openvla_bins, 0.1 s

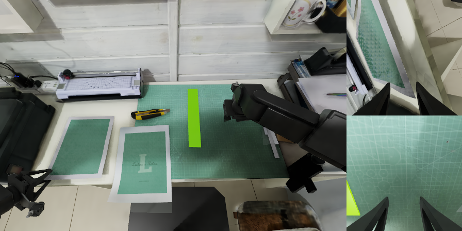R 236 14 625, -1 49 87, 100 2 0, 47. L -441 213 539, 31 -20 93, -33 89 30, 40. Base. Camera 614, -1 -49 -87

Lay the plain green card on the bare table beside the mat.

106 122 132 129 129 128 153 129 135 116 141 126 124 102 128 128 128
